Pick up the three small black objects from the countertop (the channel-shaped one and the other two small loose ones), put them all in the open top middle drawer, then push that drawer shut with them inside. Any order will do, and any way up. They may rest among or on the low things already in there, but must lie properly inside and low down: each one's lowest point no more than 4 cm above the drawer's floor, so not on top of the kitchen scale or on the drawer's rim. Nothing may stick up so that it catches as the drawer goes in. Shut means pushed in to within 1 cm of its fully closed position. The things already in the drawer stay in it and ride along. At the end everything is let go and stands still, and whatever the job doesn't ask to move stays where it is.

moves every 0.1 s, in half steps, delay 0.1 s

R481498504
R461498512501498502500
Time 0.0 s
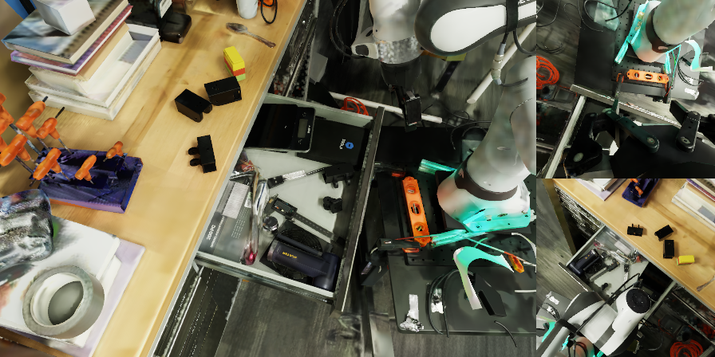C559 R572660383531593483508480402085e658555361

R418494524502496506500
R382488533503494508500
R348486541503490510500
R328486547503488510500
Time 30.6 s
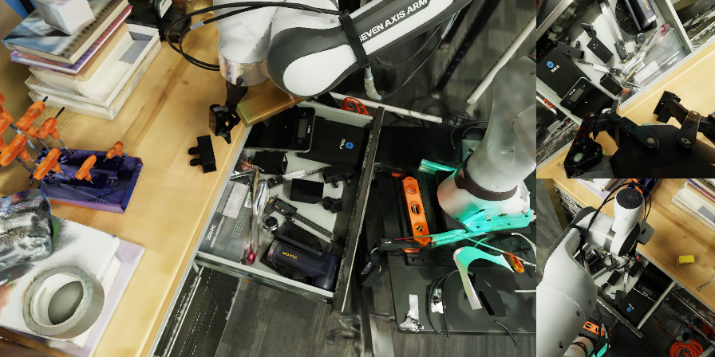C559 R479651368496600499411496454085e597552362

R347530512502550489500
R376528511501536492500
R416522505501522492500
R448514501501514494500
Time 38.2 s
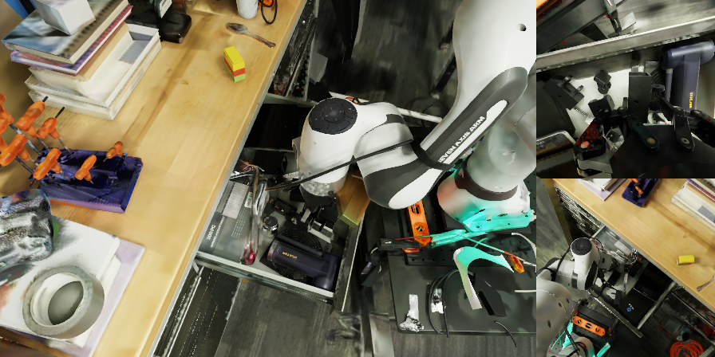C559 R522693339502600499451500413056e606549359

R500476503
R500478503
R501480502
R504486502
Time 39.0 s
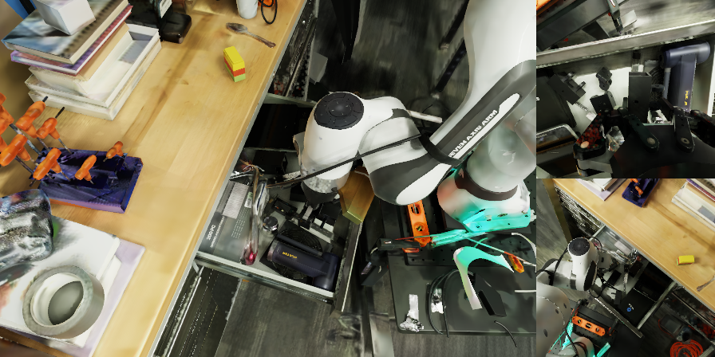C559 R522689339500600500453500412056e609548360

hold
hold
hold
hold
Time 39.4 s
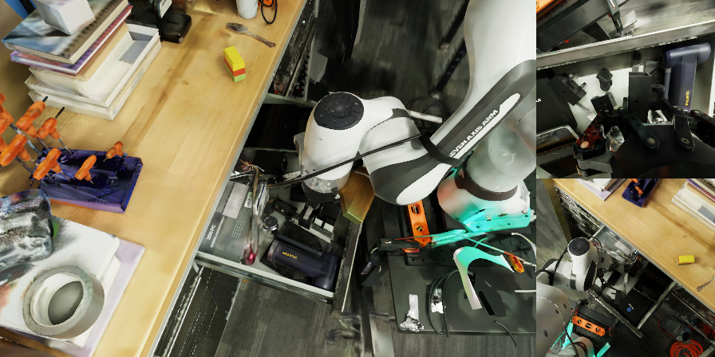C559 R522689339500600500452500412056e609548360

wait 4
R497520500
R497538500
R496558501
R492574499
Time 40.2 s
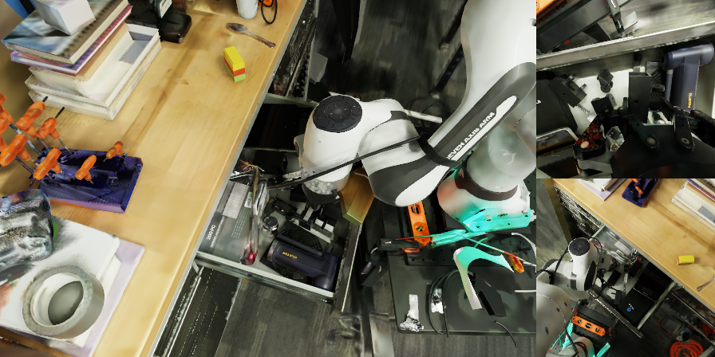C559 R523692340502600501452501412056e606549359

R492580499
R492582499
R492568499
R492554499
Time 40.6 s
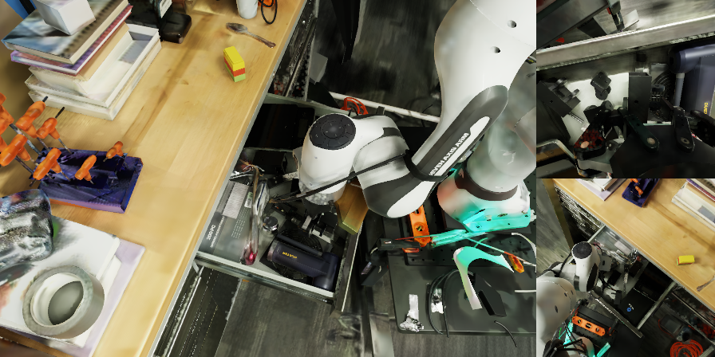C559 R523703340502600501452502412056e597551356

R489532498
R488516497
R485504496496500505514
R485500496496500505512
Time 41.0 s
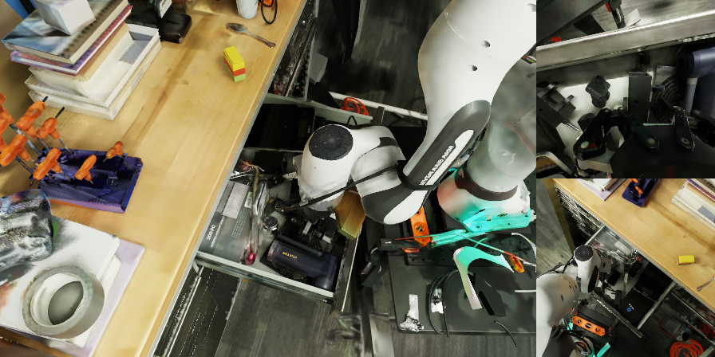C559 R524708340503600501452502412056e593553355

R485498496496500505512
R486498498498500504507
R489500498
R493500500
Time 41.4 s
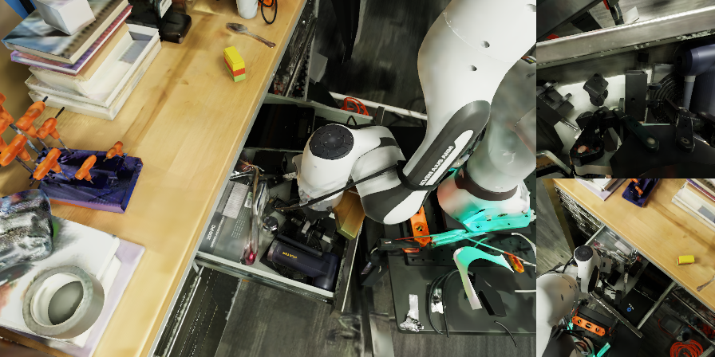C559 R523707339501600501452501412068e593553355

R496502501
hold
hold
hold
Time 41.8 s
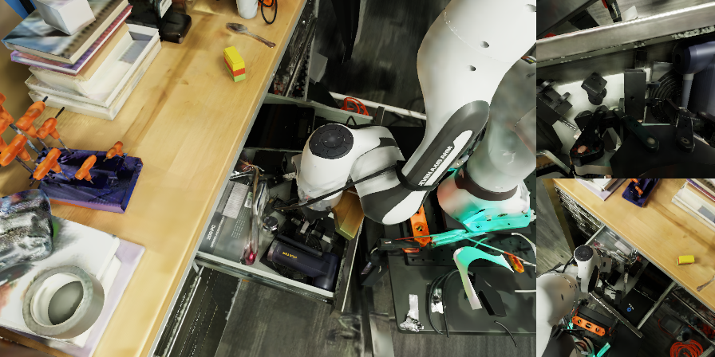C559 R522707339500600500452501412068e592553355

hold
hold
hold
hold
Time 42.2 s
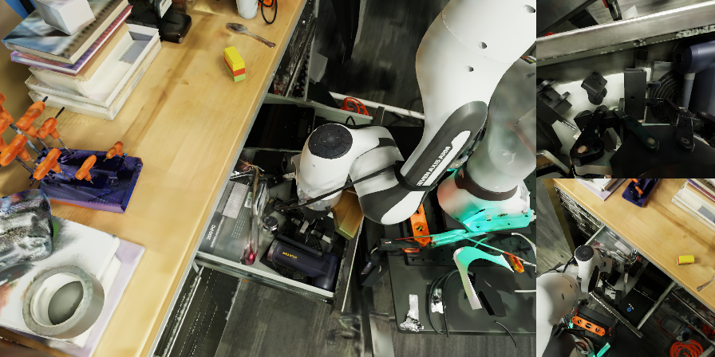C559 R522708340501600500452501412068e592553355

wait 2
R500478497
R502458499
R503414498
R510376497
R528364481500498500460
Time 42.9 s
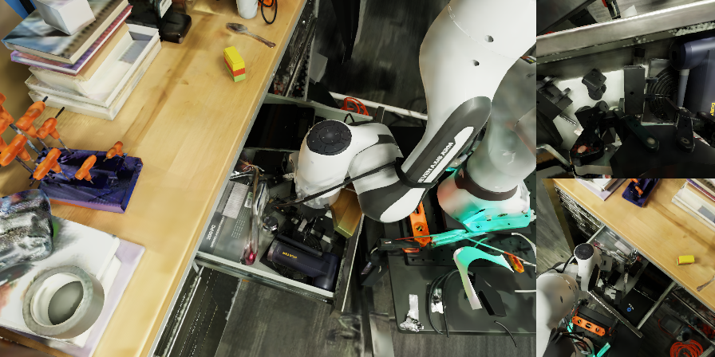C559 R520702339500600500452500412068e598551356

R549368466500498500460
R585406434500494500460
R615444406502490499460
R638476387502488499460
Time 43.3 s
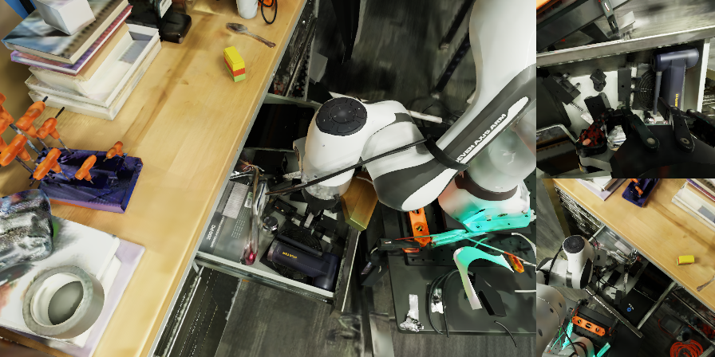C559 R525686331499600499457499410040e613548359

R646490381502486499460
R630514400502486499469
R607532422502488499477
R570562457500490500486
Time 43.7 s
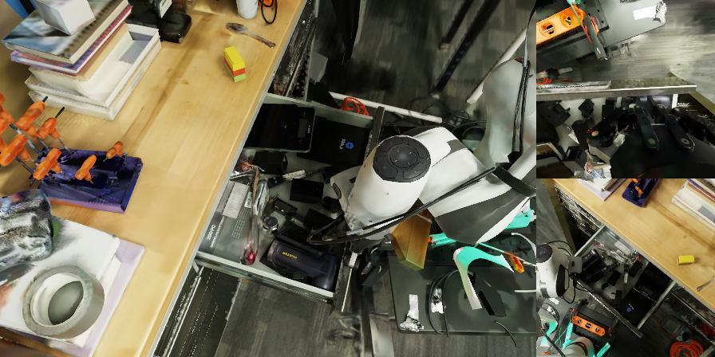C559 R543687313501600500466500406005e619547358

R543586480500494500495
R524590495
R516586498502498499500
R510558500
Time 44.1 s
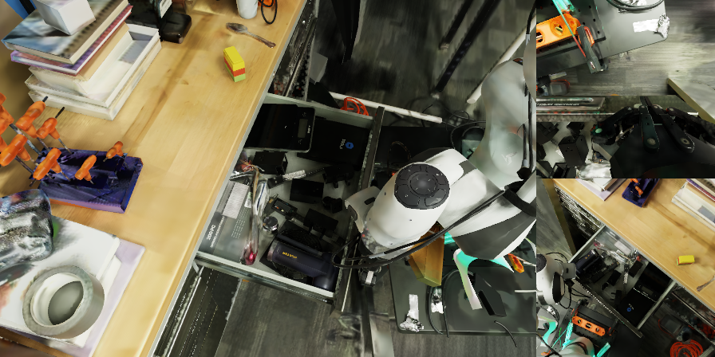C559 R548698310500600499470499405000e614548355

R506534501
R502514503
hold
R500498503
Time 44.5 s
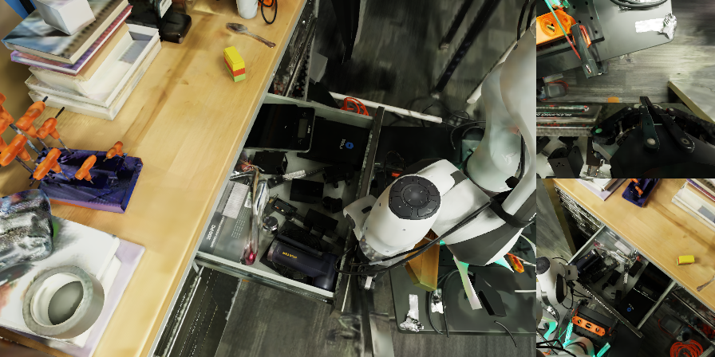C559 R549702310501600499471499404000e608549352

R500498503
hold
hold
hold
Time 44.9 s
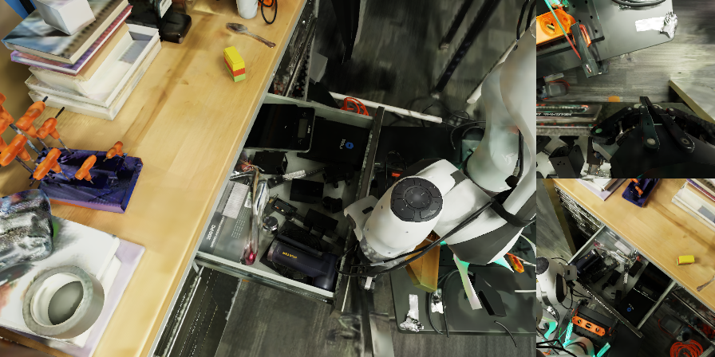C559 R549702310500600500470500405000e608549352

hold
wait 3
R492498503
R485498506
R479498508
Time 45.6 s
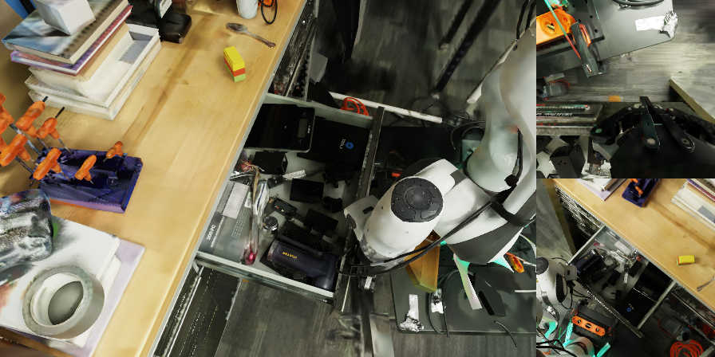C559 R548702310500600500470500405000e608549352

R473498508
R472500509
R472502509
R467504512
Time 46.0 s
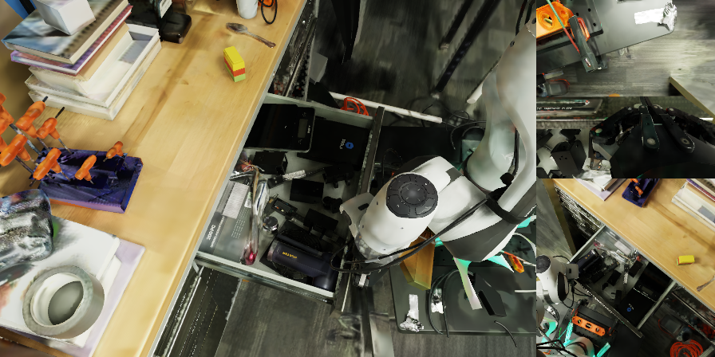C559 R545701311499600500468499405000e608549352

R461506514
R446508518
R434508522
R420508527501496494500
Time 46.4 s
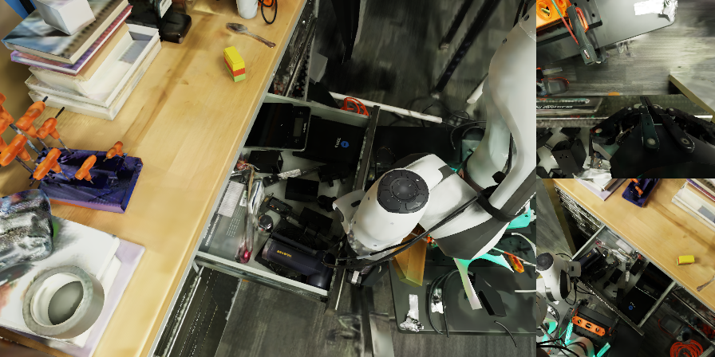C559 R540701313498600499468499405000e605549352

R412508529501496494500
R400510533500496497500
R391510534
R382512536498496507500
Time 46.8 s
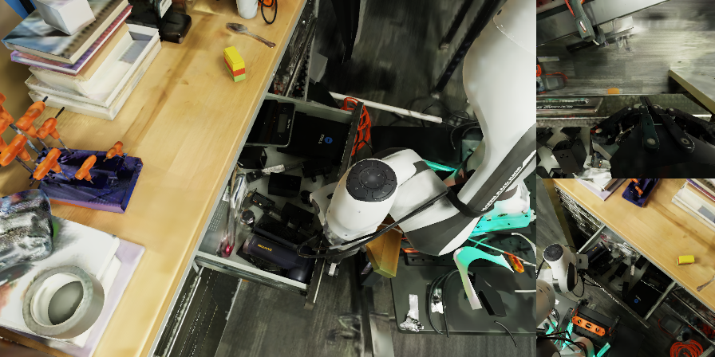C559 R527700317497600499468498405000e600551352

R378514537495496516500
R375514536492496526500
R375516536491498532500
R382516536492498533500
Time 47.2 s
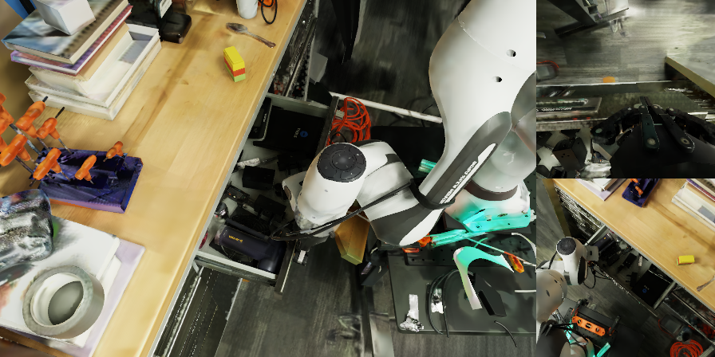C559 R510700322485599495468490406000e592553352

R387516532494500535500
R394518532495500534500
R399518528496500531500
R405520526498500527500
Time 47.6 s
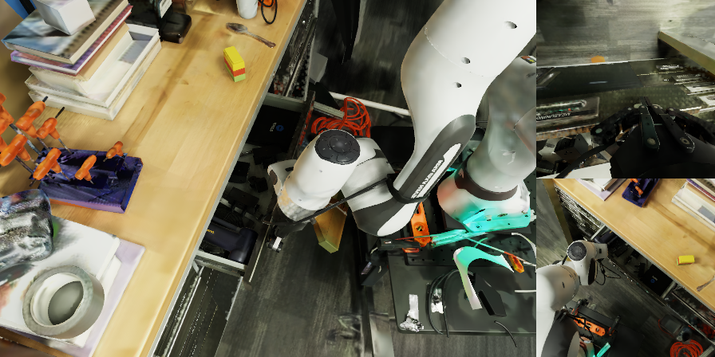C559 R494699327466594491468479407000e585557352

R408518524499500526500
R414518525500500523500
R416518525501500522500
R425518524502500516500
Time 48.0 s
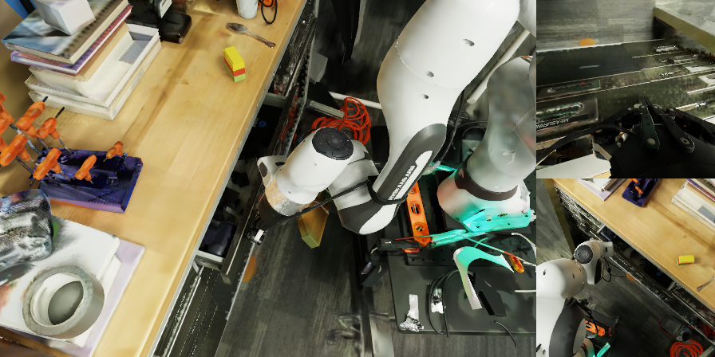C559 R482699330454588489469473409000e578561352

R430518523504500515500
R437518522506498511500
R441516522506498508500
R447516520506498505500
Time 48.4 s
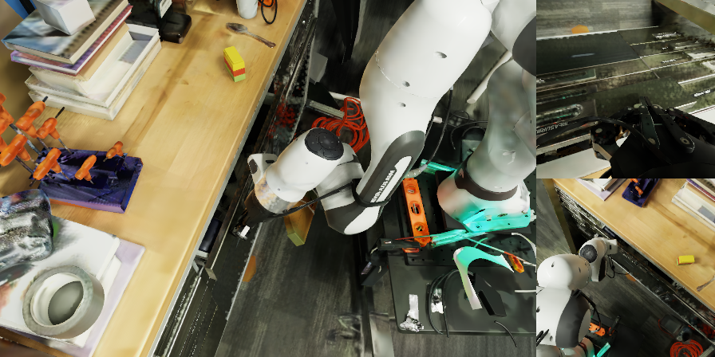C559 R474700333449586490469471409000e573564351

R453514518507496502500
R459514518506496501500
R465516516507496500500
R468516514506496498500
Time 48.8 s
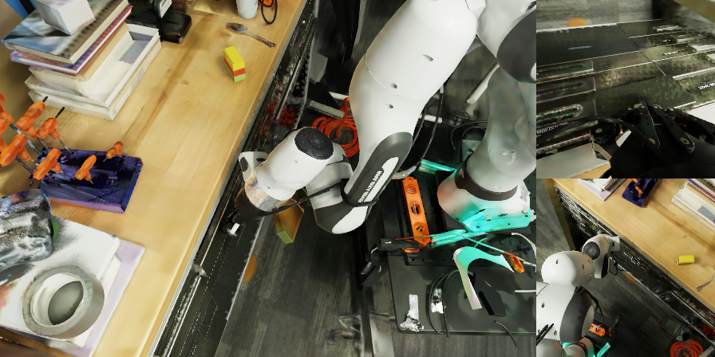C559 R469700334447584490469470410000e571566351

R473518510506496498500
R480518507506496498500
R488518507506494495500
R492518506506494495500
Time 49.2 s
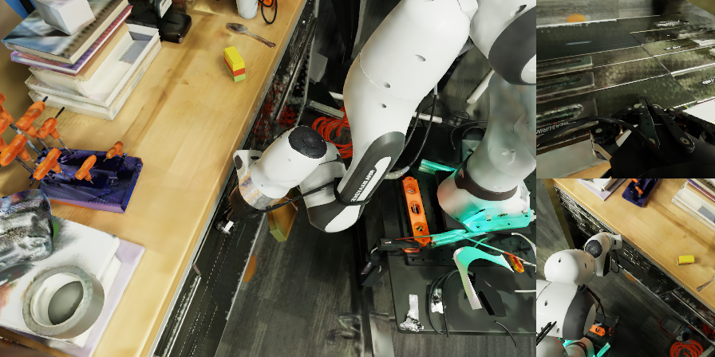C559 R466700335447584491469471410000e569567352

R494518505506494495500
R495516504505496496500
R495518504505496496500
R495514504505496496500
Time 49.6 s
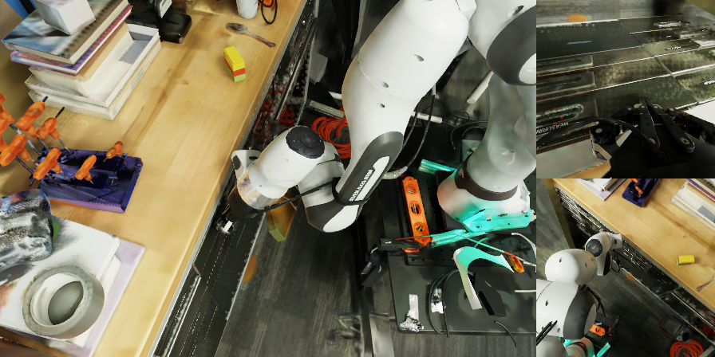C559 R466700335448585491470472409000e569568352

R497510502
R497506502
hold
hold
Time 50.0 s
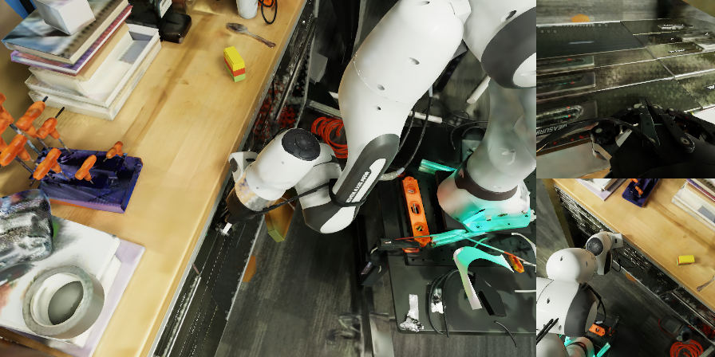C559 R466702336449586492471474408000e568569352

hold
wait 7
R521490494498502501540
R542482489498500501540
R580456477506498485540
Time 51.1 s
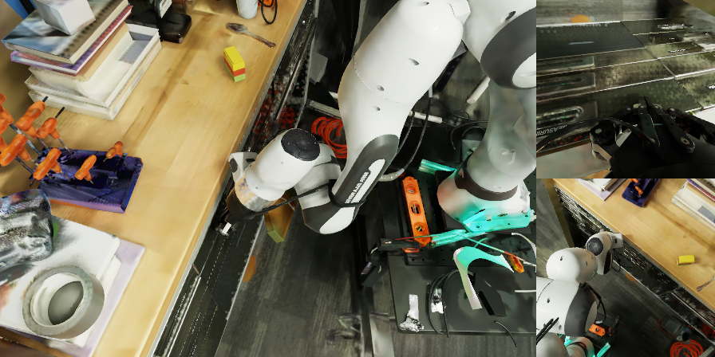C559 R466702335449586492470473408010e570567350

R616430465514496469540
R630410460521494452540
R633394458523492440540
R616404468517496450540
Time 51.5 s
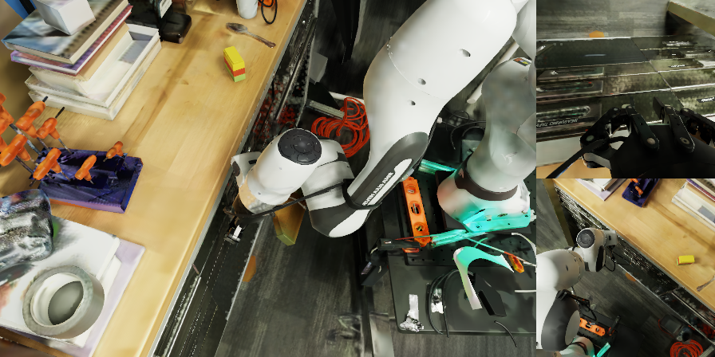C559 R479694331468595500470490405043e581560348

R591422484512500463540
R556458501510502480534
R533486510508502491526
R517502512508502497518
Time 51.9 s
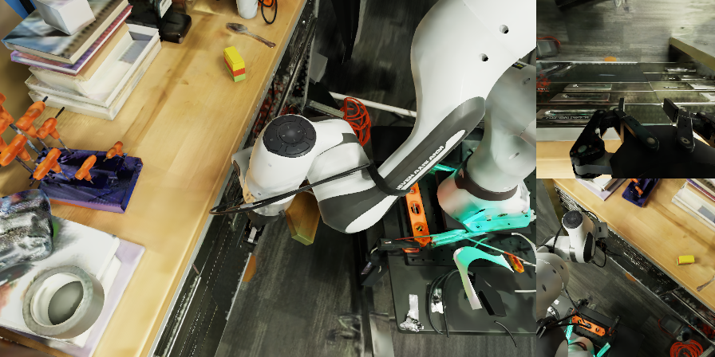C559 R489684327483599502471497404075e592554350

R513506510506502498509
R510506507506502498500
R510504507504502499500
R508504504
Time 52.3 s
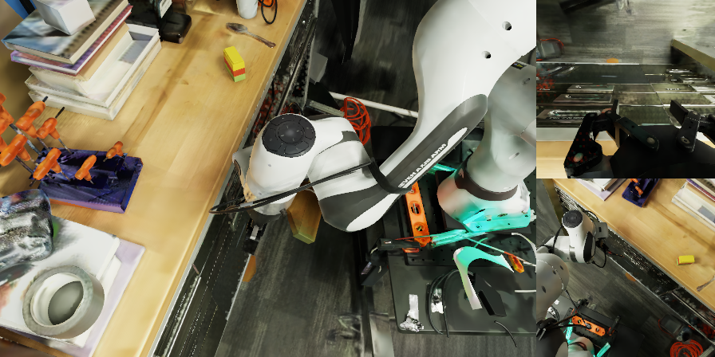C559 R489684328484599504471499404085e593553350

R507504502
R506502501
R504502502
hold
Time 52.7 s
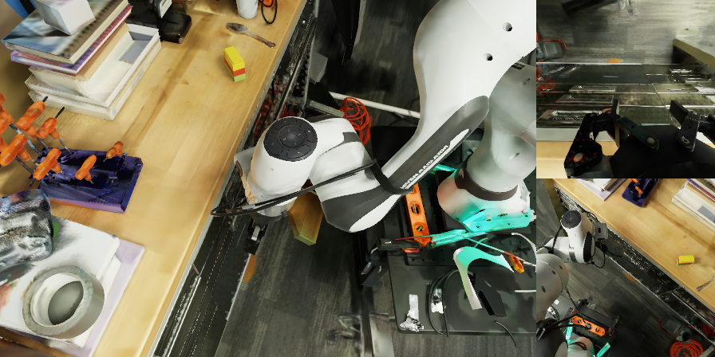C559 R490685328484599505470500405085e593553350

hold
hold
hold
hold
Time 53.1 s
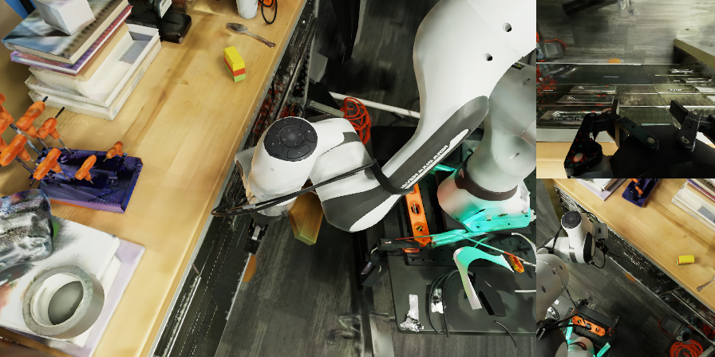C559 R490685329484599505470500405085e593553350

hold
hold
hold
hold
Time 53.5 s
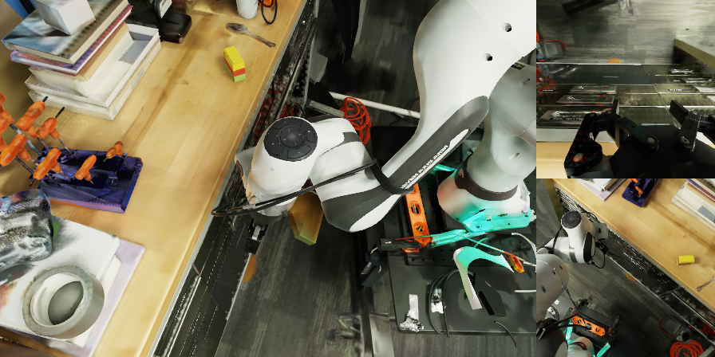C559 R490685329484599505470500405085e593553350

hold
hold
hold
hold
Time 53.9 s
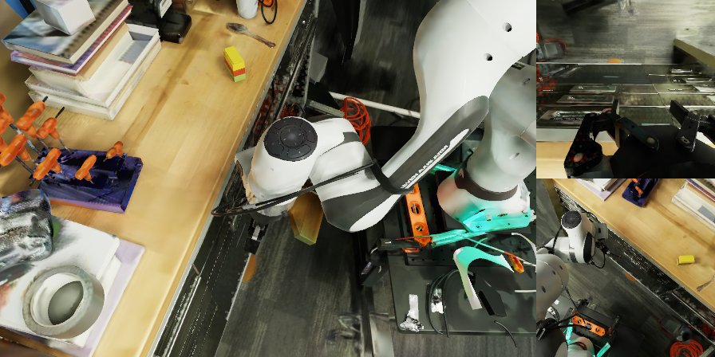C559 R490685329484599505470500405085e593553350

hold
hold
hold
hold
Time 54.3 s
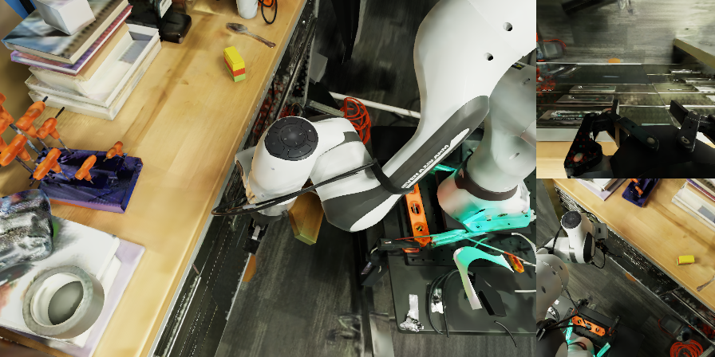C559 R490685329484599505470500405085e593553350

done
